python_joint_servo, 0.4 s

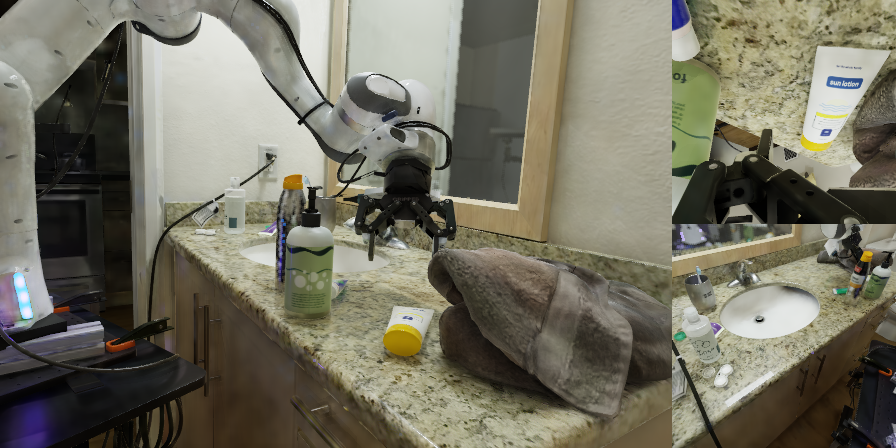R joints -14 38 -37 -100 -19 118 117, 533 330 80, 29 -56 -78, 90 44 1, 87. Camera 813 -222 220, -58 80 -14, 80 59 4
arm.servo_j([-0.250, 0.659, -0.638, -1.744, -0.331, 2.067, 2.039])
arm.gripper.move(0.087)

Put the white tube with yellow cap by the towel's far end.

arm.servo_j([-0.308, 0.728, -0.637, -1.795, -0.327, 2.203, 2.038])
arm.gripper.move(0.088)
